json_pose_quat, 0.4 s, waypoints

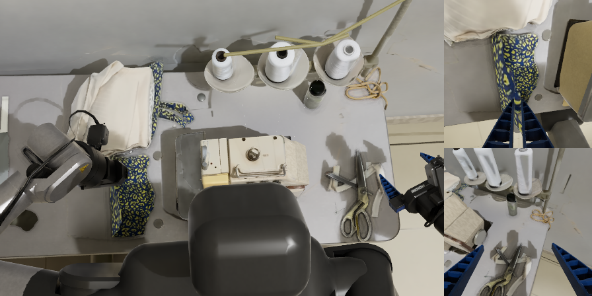R 246 -406 245, 75 33 -58, 40 -92 0, 101. L 277 247 120, 1 -18 -98, 3 -98 18, 9. Camera 8 6 1421, 25 -2 -97, -6 -100 0
{"right": {"position": [0.246, -0.406, 0.245], "rotation": [0.095, -0.869, -0.182, -0.450], "gripper": 0.101}, "left": {"position": [0.277, 0.247, 0.120], "rotation": [0.089, 0.996, 0.014, 0.002], "gripper": 0.009}}

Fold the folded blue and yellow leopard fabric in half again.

{"left": {"position": [0.279, 0.198, 0.084], "rotation": [0.102, 0.995, 0.013, 0.001], "gripper": 0.000}}
